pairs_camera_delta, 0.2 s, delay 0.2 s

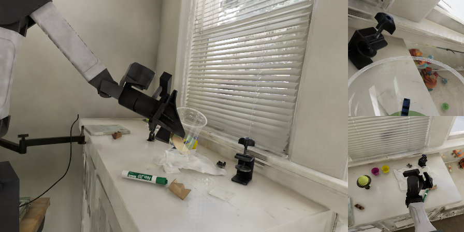R 12 60 560, 89 44 -16, 7 -47 -88, 70. Camera 248, 10 -99 -14

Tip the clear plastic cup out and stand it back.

position x=-65 y=-5 z=+15 rotation rx=-14.9 ry=-2.2 rz=+12.7 grip=-2
